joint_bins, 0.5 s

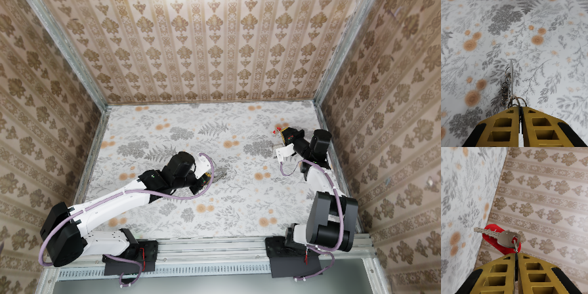R joints -17 78 39 19 -41 -113, 398 -296 203, 85 45 -27, 16 27 95, 2. L joints -53 74 52 -20 4 5, 231 8 172, 41 -61 -68, -83 -55 -1, 2. Camera -148 -39 973, 53 -1 -85, -3 -100 -1

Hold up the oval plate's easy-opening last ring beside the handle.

130 127 102 200 105 128 0 141 120 113 148 177 147 0
